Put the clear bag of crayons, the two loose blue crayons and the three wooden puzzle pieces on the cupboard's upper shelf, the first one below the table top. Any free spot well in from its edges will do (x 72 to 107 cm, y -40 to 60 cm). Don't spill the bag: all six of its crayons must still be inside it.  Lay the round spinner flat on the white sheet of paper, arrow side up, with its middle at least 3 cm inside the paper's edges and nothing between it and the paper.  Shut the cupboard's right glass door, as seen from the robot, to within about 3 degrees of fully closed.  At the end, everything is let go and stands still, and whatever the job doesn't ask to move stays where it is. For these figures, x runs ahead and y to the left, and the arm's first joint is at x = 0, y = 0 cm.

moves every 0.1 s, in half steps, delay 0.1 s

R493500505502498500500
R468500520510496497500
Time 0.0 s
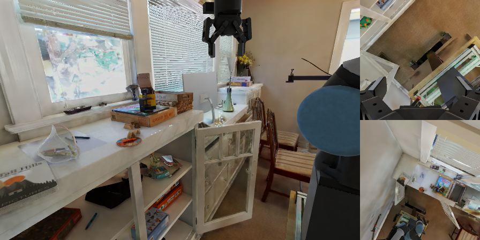C516 R536494391502600500597498523085

R428500538520492495500
R376504555532486496500
R318508558544482498500
R258514548553480503500
R296512531543484504500
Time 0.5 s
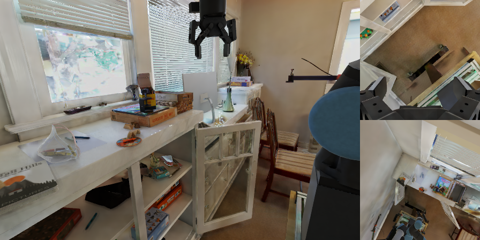C516 R523494397503599512596494528085

R260520503548482510500
R233526464549482518500
R283524462540486515500
R258532427541486523500
R256538393540486527500
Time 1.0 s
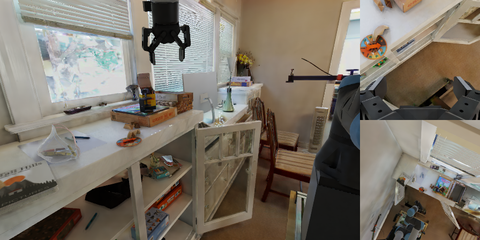C516 R487496398495593536594491534085

R308532406529488522500
R314536385528488527500
R340534384523490525500
R371530396519492522500
R411524423512494517500
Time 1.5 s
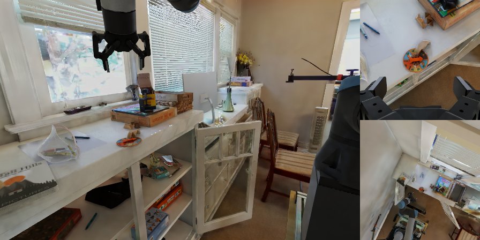C516 R457501384481584550592497539085

R447516450507496509500
R472510473505498505500
R486508488
R493506493
R497506496
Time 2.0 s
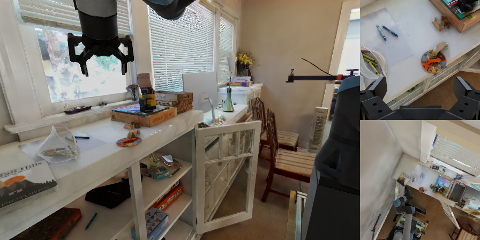C516 R448503376475581553591501541085

R500504498
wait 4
R499508506498504498500
R493524523500514498500
R486548550499530496500
R478576581501548496500
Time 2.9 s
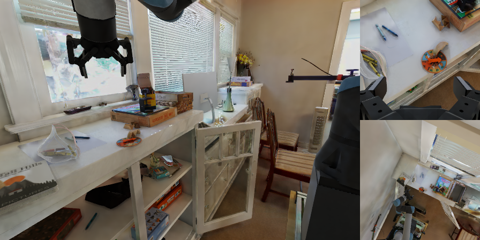C516 R448504376476581554592501539085

R474606610505566495500
R473632635509578495500
R477652650516586496500
R483664660520590497500
R491670659526588499500
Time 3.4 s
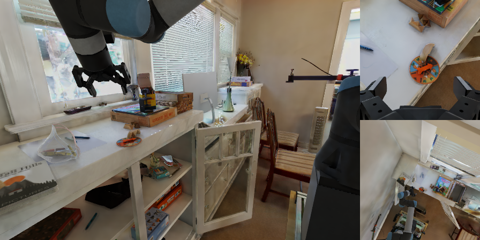C516 R444521392498579561600497507085

R498666652528582498500
R506654636530572498500
R509632614528560498500
R509600586522544499500
R508566558514528500500
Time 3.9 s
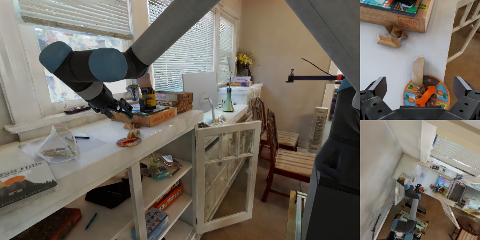C516 R443545413525570567594499466085

R504538534508516501500
R503518520504508499500
R502508512
R501504508
R501502506
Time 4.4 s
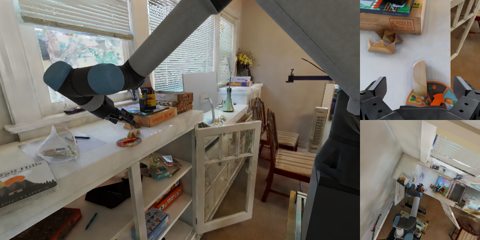C516 R444551418531567567591500458085

R501500504
hold
hold
hold
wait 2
R503508506498496502460
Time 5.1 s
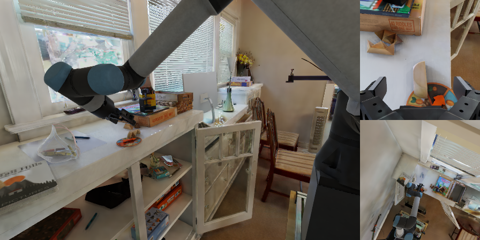C516 R444551419532567567590500457085

R508518513498492502460
R511526519496490503460
R513532522496490503490
R513536524494492503469
R513536524494494503483
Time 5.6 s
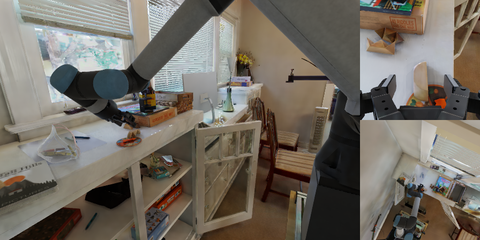C516 R445554421529568568592501460055

R513540524494496503500
R513540524494498503500
R513538522
R511536521
R511532519
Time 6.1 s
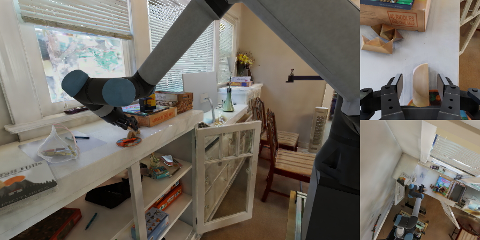C516 R447559425526570566593501462045

R508524513
R505518507
R504512503
R502508500
R502506500498500500460
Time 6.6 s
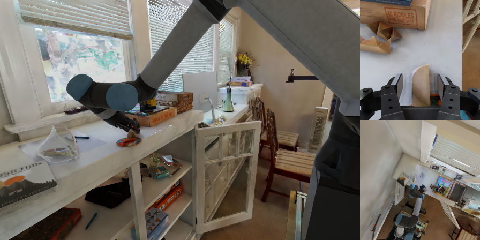C516 R448562427526570566593501462045

R502504498498500500460
R502504498498500500460
hold
R500500500500500500464
R500500500500500500478
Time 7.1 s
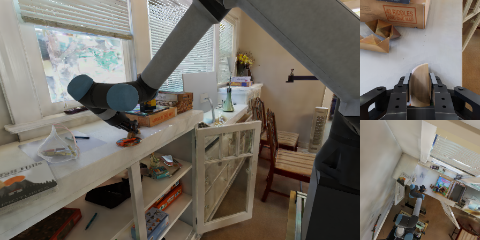C516 R448562427526571565593501462022

R500500500500500500478
R500500500500500500478
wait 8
R500488500500498500490
R502474500502496500490
R502464500
R502462500
R506458497508486499490
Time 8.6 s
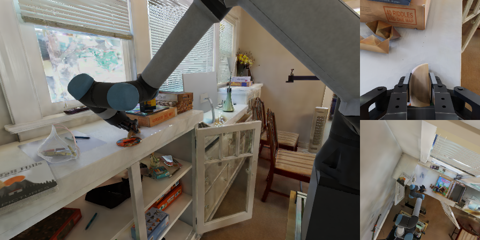C516 R448561427526571566593500463022

R512456496514478500490
R511458494516476500490
R515456492520470499490
R517454492522466499490
R515458492520470499490
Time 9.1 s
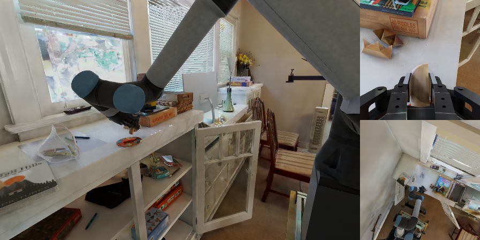C516 R450557426520567572596501473022

R517456490520466501490
R519454489522464501490
R517458490518468502490
R519456489520466501490
R519454487522464501490
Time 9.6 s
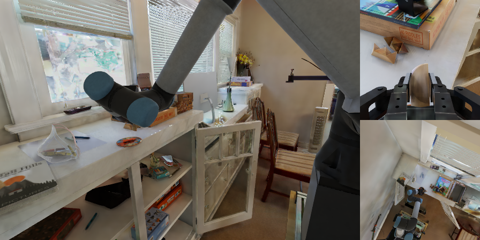C516 R453552426506559580599503490022

R515458490520470499490
R517456490522468499490
R519456487522466499490
R517462490520470499490
R519462489520466499490
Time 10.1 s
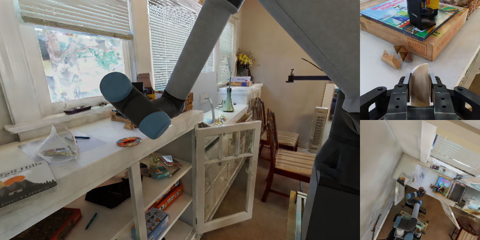C516 R456547424492550586600503508022

R521462489522464499490
R519470491518470500490
R513478492514478500490
R509486495508486501490
R506492497506494501490
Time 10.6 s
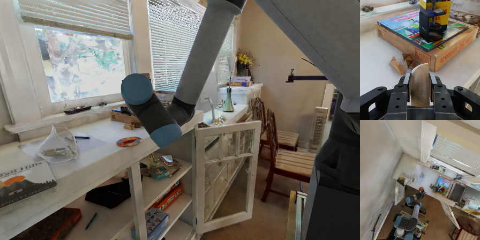C516 R458542423478542588597501524022

R502496500
hold
hold
hold
hold
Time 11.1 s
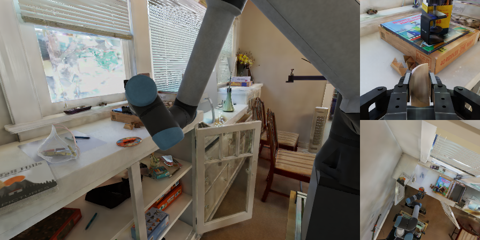C516 R459541423476540588597501526022

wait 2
R508510497498500498490
R529542494496498499490
R565586485492494497490
R603628472487492496490
R640656459483488494490
R668664444481488492490
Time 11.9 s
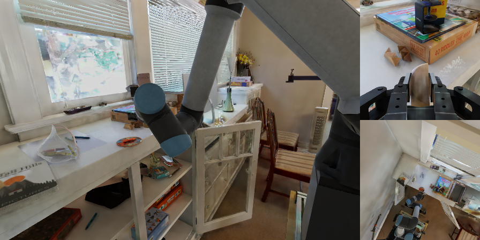C516 R465550421475543587596500527022

R682654430481486492490
R680630424481488494490
R660598427483488496490
R623566439486492498490
R581538457492494497490
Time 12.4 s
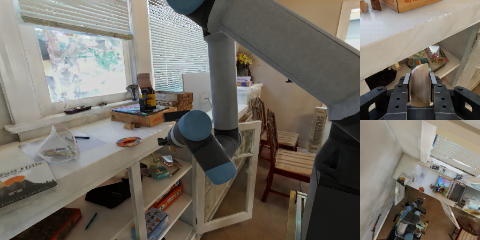C516 R490572412472552581594500533022

R549520473494496499490
R524510485
R513504492
R505502495
R504500497
